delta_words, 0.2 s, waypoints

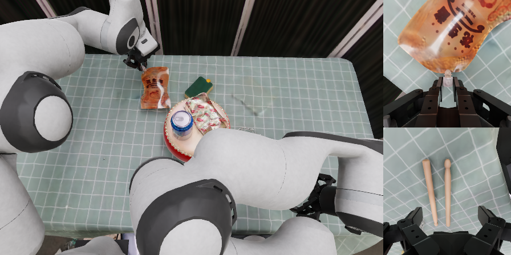R 331 744 71, -36 91 22, -52 0 -85, 85. L -194 780 573, -3 100 1, -71 -1 -71, 15. Camera 854, 1 93 36, 100 -1 0

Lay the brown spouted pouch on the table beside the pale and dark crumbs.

R right 3 tipaway 0 open 1 L right 5 up 12 near 8 tipnear 1 cw 1 tipright 2 close 15
